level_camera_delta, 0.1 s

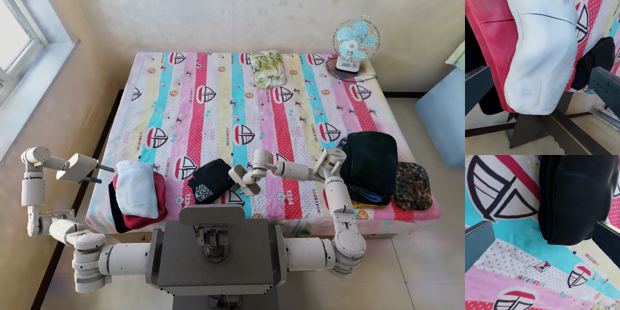R 4 1156 602, -30 90 31, -63 -43 64, 94. L -637 1081 618, 52 83 21, 78 -56 29, 93. Camera 1331, -1 83 56, 100 1 0

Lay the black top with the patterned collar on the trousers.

R501498500500500500499 L500500500500500500501
